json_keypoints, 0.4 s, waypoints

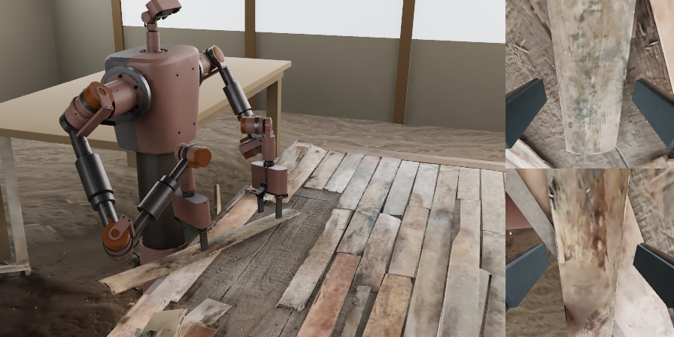R 237 -233 45, 6 8 -99, 88 -47 2, 78. L 379 41 51, 5 -9 -99, -88 47 -9, 78. Camera 943 -1679 864, -32 88 -34, 94 34 0
{"right": {"points": [228.9, -242.9, 164.5, 193.4, -210.2, 44.2, 279.7, -256.6, 46.1]}, "left": {"points": [372.2, 51.4, 170.4, 335.7, 63.9, 46.6, 421.8, 18.0, 55.4]}}

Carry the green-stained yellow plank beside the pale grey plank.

{"right": {"points": [224.9, -241.4, 148.2, 189.2, -210.2, 27.5, 275.9, -255.8, 29.9]}, "left": {"points": [371.8, 50.7, 155.8, 335.0, 62.9, 32.2, 421.1, 17.1, 40.8]}}
